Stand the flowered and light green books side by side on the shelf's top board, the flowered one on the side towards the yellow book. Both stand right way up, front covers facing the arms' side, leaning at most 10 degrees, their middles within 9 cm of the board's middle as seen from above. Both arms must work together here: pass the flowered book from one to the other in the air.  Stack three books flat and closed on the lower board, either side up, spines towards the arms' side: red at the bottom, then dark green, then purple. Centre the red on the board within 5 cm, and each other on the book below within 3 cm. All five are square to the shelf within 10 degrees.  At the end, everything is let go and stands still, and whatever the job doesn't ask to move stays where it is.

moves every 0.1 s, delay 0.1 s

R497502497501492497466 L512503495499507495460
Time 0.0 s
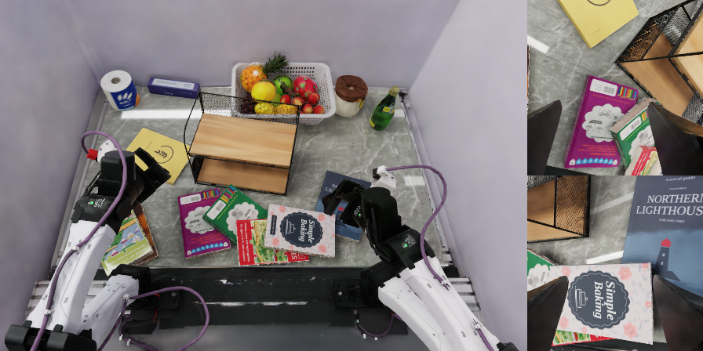C559 R560707352484557580588545486089 L436697363496566575578455543090

R495504493501484494466 L525505491498514491460
R495506491503477491476 L536509485497521487468
R497507490504473490500 L542512480497525485494
R498508489505470488500 L542513478497526485500
R497508488506468487500 L543512478498527485500
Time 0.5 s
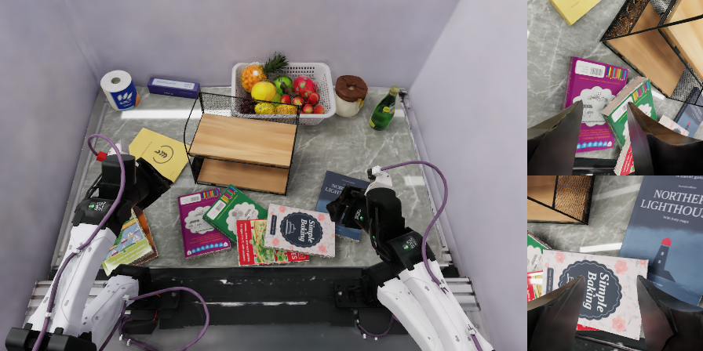C559 R560709351474558577592539501056 L444699360515568572578447533047

R497508488506466487500 L542510479499527485500
R497508487507466487500 L542509480500527484500
R498508488507465488500 L541506481501527484500
R498510487507465488500 L541504482502527484500
R497511487506464489500 L540503482503528483500
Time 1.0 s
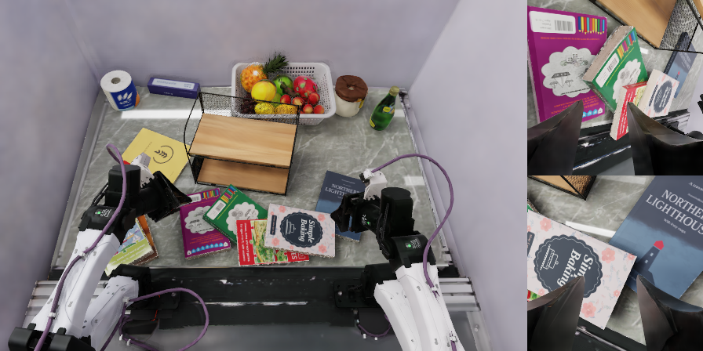C559 R562712348460560569592525531056 L456705351545567559574435517047

R497509487507464490500 L539504481503528483500
R496507487508463491500 L537503481503527483500
R496504488509463492500 L536503480503527483500
R496500490511464493500 L534503479502527483500
R496496492512465494500 L532504478502526483500
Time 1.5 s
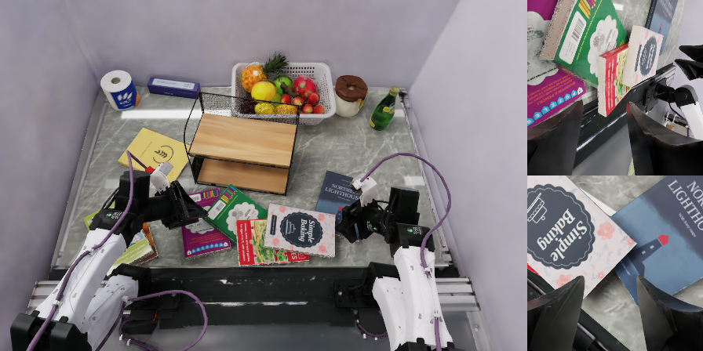C559 R564719344446565553577515562056 L468709344571557541563422499047

R496495493513466494500 L529505478501524484500
R496496493513467495500 L527506478500523485500
R497498492512467495500 L523511484501517489500
R498499491511468496500 L519515490502512492500
R497495494509476498500 L513510495504507495500
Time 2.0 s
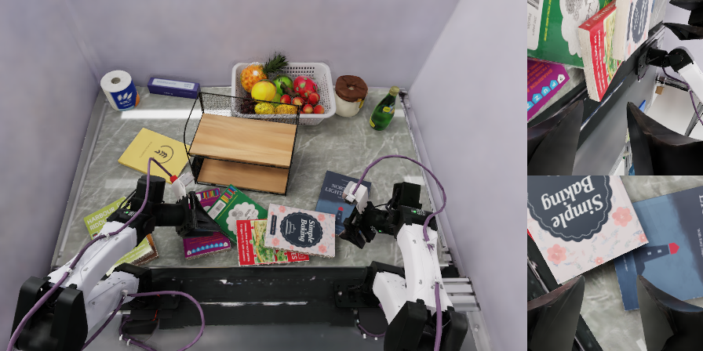C559 R565723341436568535551504586056 L476716337585550519552415493047

R497496493508477499500 L508502500503504495500
R498497492508477499500 L505494502504502496500
R501499493506478500500 L504494501503502496500
R502502493504479500500 L503495498502502497500
R501499495503485501500 L503496498501502497500
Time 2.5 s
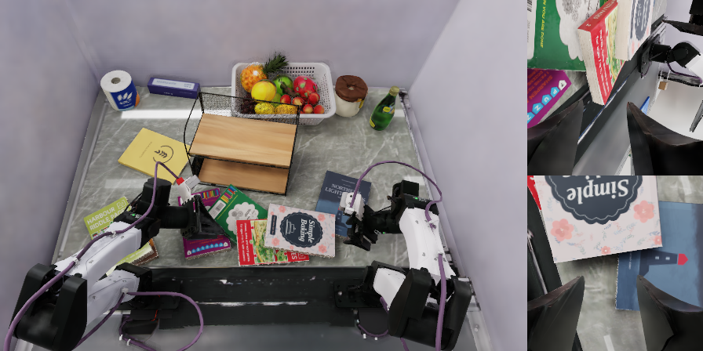C559 R566726339431570520526498596056 L478719337586548517550414489047

R498499497503490501500 L502497497500502497500
R497497499504494501500 L502498497
R496499499502497501500 L501499497
R494502498
R494505497
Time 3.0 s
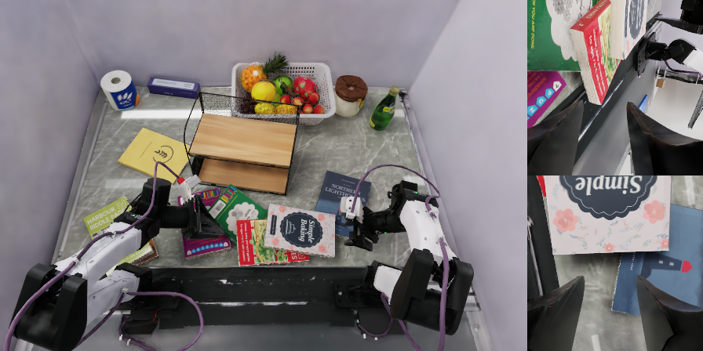C559 R566728339430570515517495598056 L479718337588545516547413488047

R492507495
R493504495497500502500
R494501496497500502500
R496499496498500502500
R496498496497500502500
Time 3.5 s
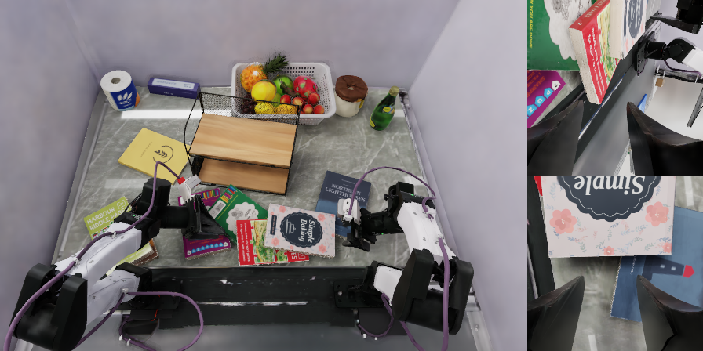C559 R565730339430570515515494599056 L479718337588545516547413488047

R496498495497500502500
R496499495497500502500
R496498496498500502500
R497498496
R497498496
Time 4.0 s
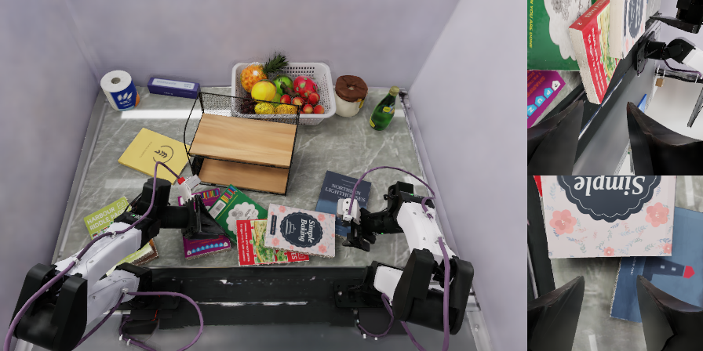C559 R565730339430570514515495599056 L479718337588545516547413488047

R497498497
R498498498
R498498499
R498498500
hold
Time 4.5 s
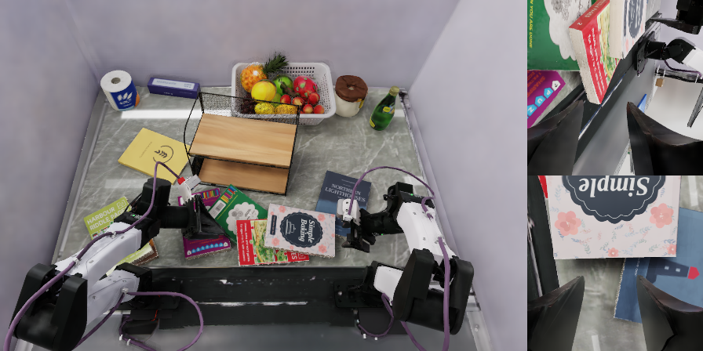C559 R565730338429569513515497599056 L479718337588545516547413488047

hold
hold
hold
hold
hold
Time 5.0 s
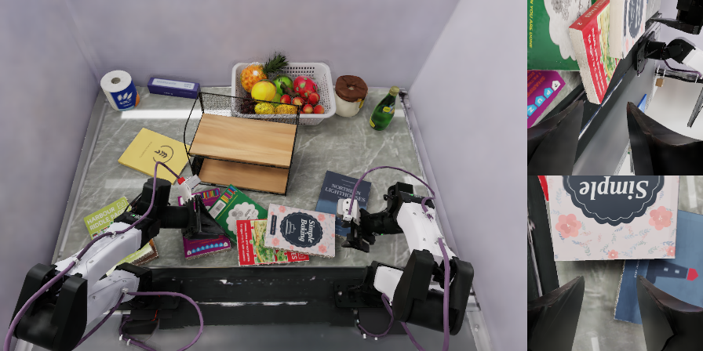C559 R564730338429569514515496599056 L479718337588545516547413488047

R500508502
R499515504
R496520505
R494521506
R490514509
R487508510
R481502511502502499500
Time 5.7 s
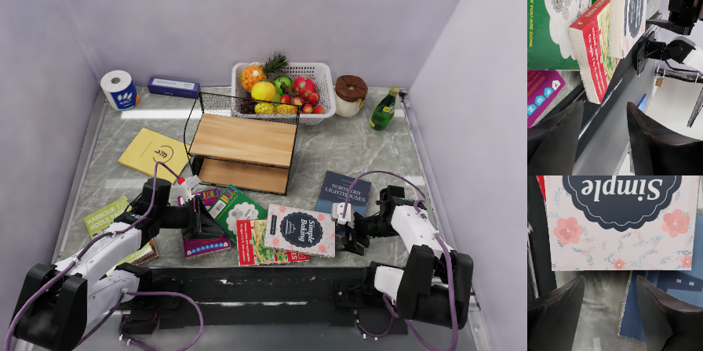C559 R561735337428569510513499599056 L479718336588545516547413488047

R478499512502503500500
R475497512502504500500
R476497512502505500500
R476498513502505500500
R476498514502506499500
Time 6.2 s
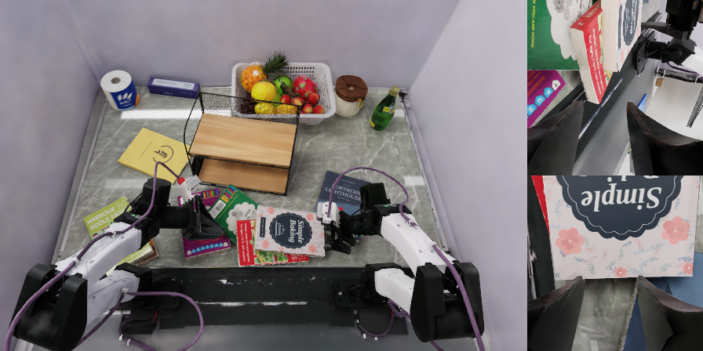C559 R551734338428568509511499599056 L479718336588545516547413488047

R476498516502506499500
R476499516502506498500
R476499516502506499500
R475498515502506499500
R482499515502505500500
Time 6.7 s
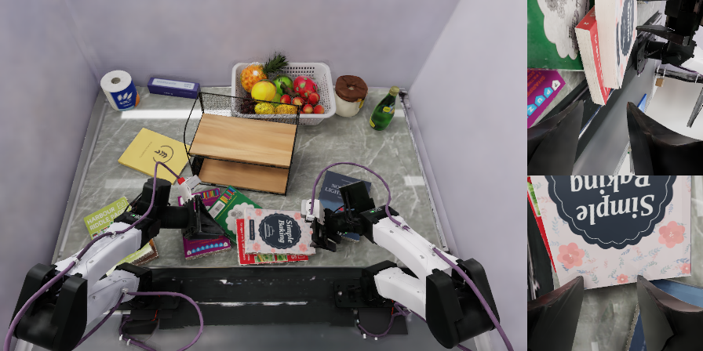C559 R541733339428569509511499599056 L479718336588545516547413488047

R484499515503506499500
R486500515503505498500
R486499515504504498500
R487500515504504498500
R490501514503505498500
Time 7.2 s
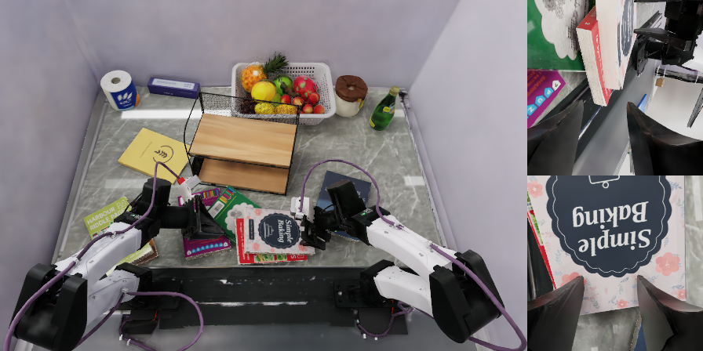C559 R535731340427568510512499599056 L479718336588545516547413488047

R493502513503504498500
R499503512503504497500
R505505511503503497500
R508505510503503497500
R510506510503503497500
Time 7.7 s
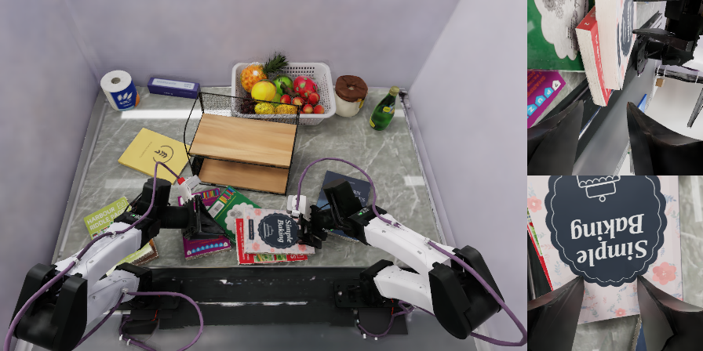C559 R533731341427567510513499599056 L479718336588545516547413488047

R509507508502503496500
R509507508502503496500
R507507507502502496500
R507507507502502496500
R507507507502502496500
R507507507502502497500
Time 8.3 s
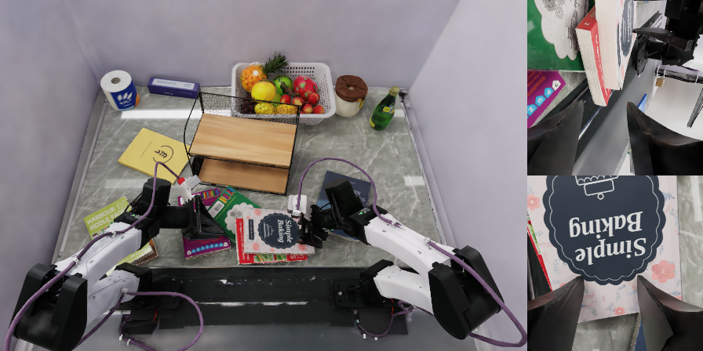C559 R533731341427567511513499599056 L479718336588545516547413488047

R507507507502502497500
R506506507502503496500
R505506506502502496500
R505506506502503496500
R505506505502503496500
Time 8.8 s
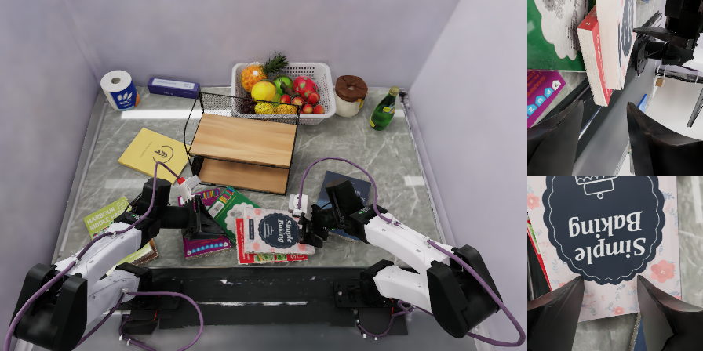C559 R533731341426566510513499599056 L479718336588545516547413488047

R505505506502503496500
R505505506502503496500
R505506506502503496500
R505506505502502496500
R505506505502503496500
R505505506502503496500
R505505506502503496500
R510499505502502496500 L502501493497502501500
R514492506502502496500 L504502486495504502500
R521491505503498497500 L505503481492505503500
R524489504504494500500 L505503479491506503500
R515487503506492502500 L503502486493503502500
R509485503507489505500 L501500493495502501500
R504486502507488507500 L500498499
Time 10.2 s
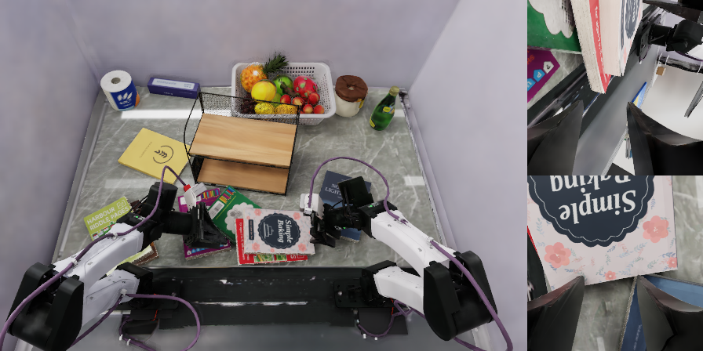C559 R543733342431571510514500599056 L480720330587549506549413492047

R504486504507489507500 L500497501
R504488506507491507500 L501497501
R499487504506491507500 L502496501
R498487505506492507500 L502496502
R498487506506492507500 L502496502
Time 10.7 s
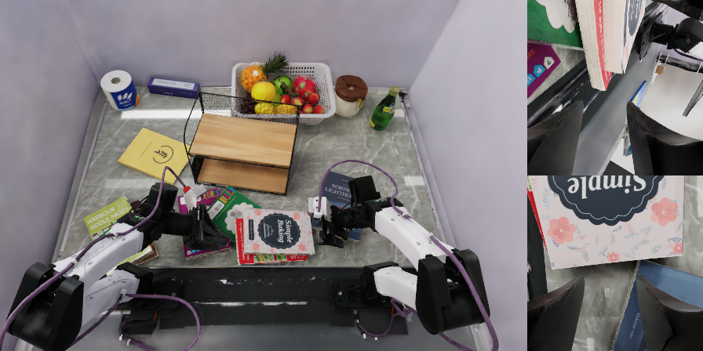C559 R548733341428570506507499600056 L480720329587550505550414494047

R500487507506493506500 L501497502
R501487507506493506500
R498487507506495506500
R495487507505496506500
R493487506505497506500
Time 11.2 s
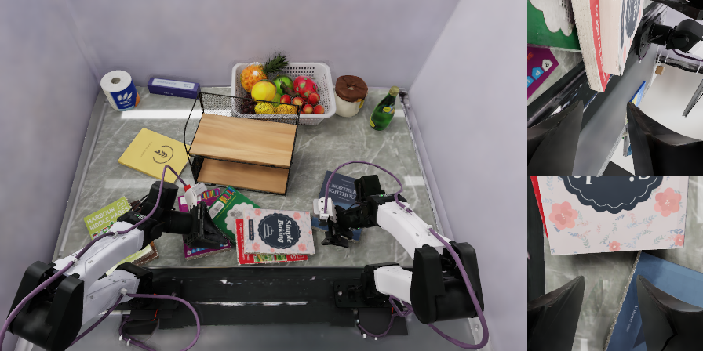C559 R550733341427568503502497600056 L480719330587550505550414494047

R493487507504497505500
R493487507504498505500
R493487507504498505500
R494488507504499505500
R495492505503499503500
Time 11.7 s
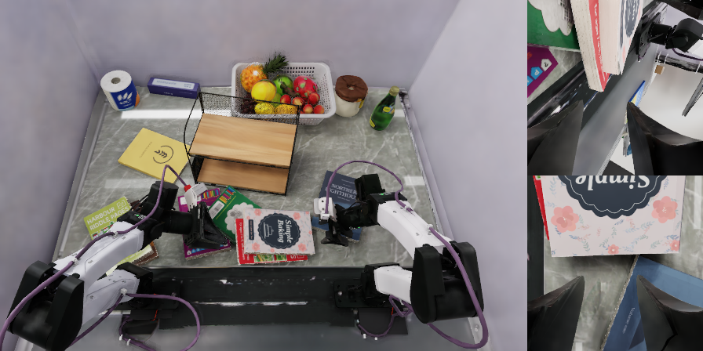C559 R549732341425566503499495600056 L480719330587549505550413494047

R497495503
R499497502
R500498501
hold
hold
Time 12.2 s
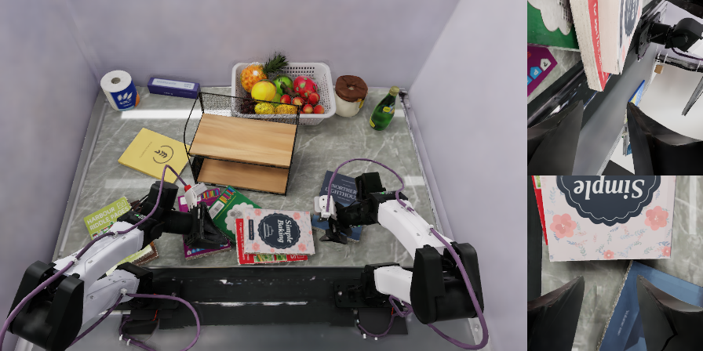C559 R548730342424565504499493600056 L480719330587549505549413494047

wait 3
R499508500500501495500
R497515501501502491500
R495521501501502488500
R496526500501504487500
R495525500499505489500
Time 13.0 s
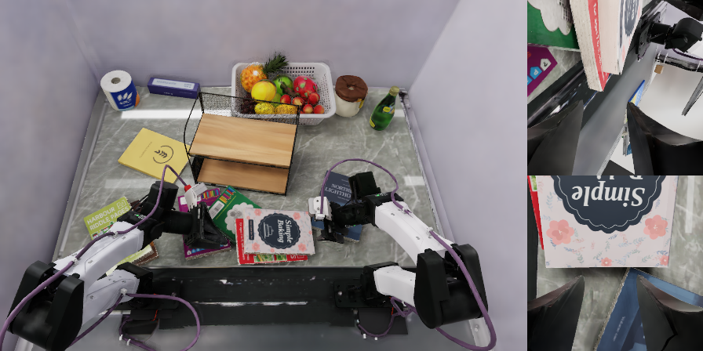C559 R546731343427568504496490599056 L480719330587549505549413494047

R493520501499506492500
R488513502499506495500
R485511501499506496500
R482509500498505496500
R477507500499504497500
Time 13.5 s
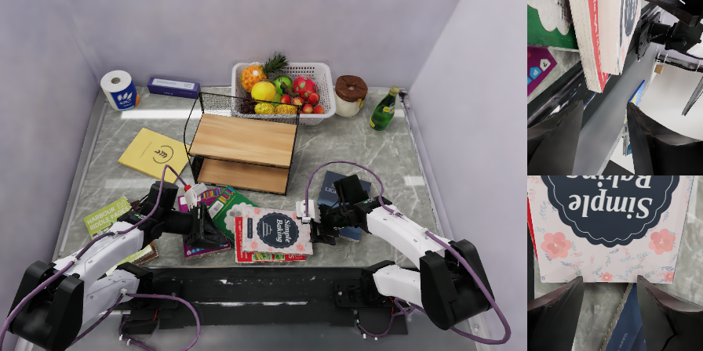C559 R541734342431573504497491600056 L480719330587549505549413494047

R477505501500504498500
R477503503500505499500
R484503505500505499500
R490503506500505499500
R501500506500504499500
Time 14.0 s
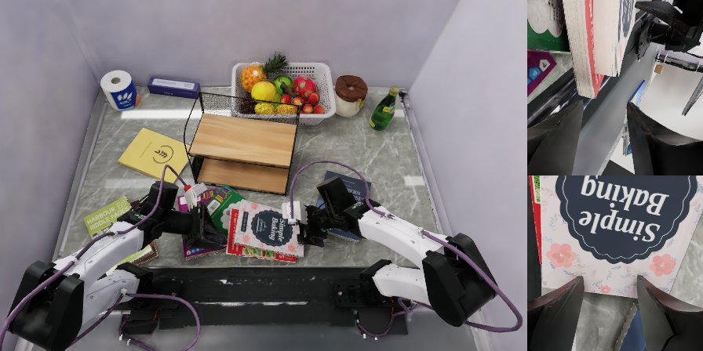C559 R533733341432573504497492600056 L480719330587549505549413494047

R508496505500503498500
R514487505501503498500
R518477504
R514480504
R509489500
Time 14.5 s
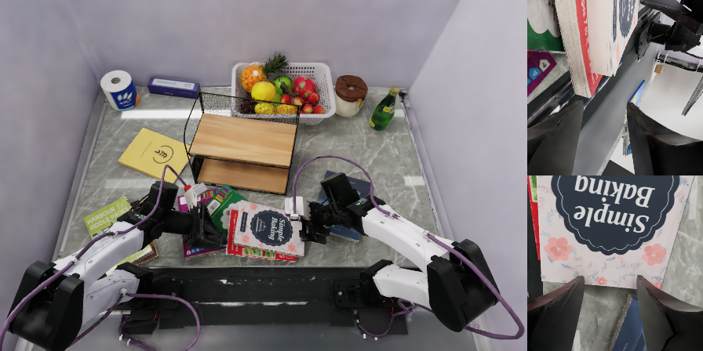C559 R535728343432573507501491600056 L480719330587549505549413494047

R505501496
R504505497498499498500
R503504500
R502503501
R501503502
